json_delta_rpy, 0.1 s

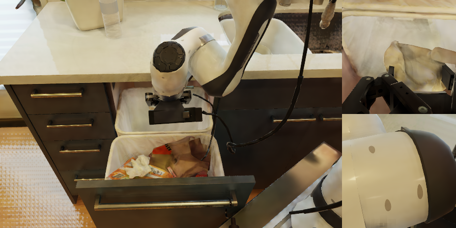R 531 70 -96, 42 -28 -86, 52 85 -2, 68. Camera 5 423 479, 59 -41 -70, -57 -82 0

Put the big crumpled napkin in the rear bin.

{"arm": {"position": {"x": 9.0, "y": -5.9, "z": -13.6}, "rotation": {"roll": -0.5, "pitch": -0.9, "yaw": -0.1}, "grip": 0.31}}
